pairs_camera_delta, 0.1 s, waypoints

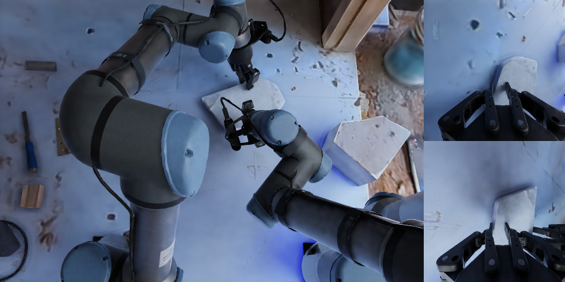R 109 -54 989, -12 -8 99, -32 -94 -11, 31. L 109 -184 1027, 23 54 81, 56 61 -56, 33. Camera 973, -1 -29 -96

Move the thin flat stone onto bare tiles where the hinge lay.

R: position x=-5 y=-6 z=-3 rotation rx=+0.6 ry=-0.7 rz=-0.5 grip=-1 | L: position x=-3 y=+3 z=-2 rotation rx=-0.4 ry=+0.3 rz=+0.3 grip=+1
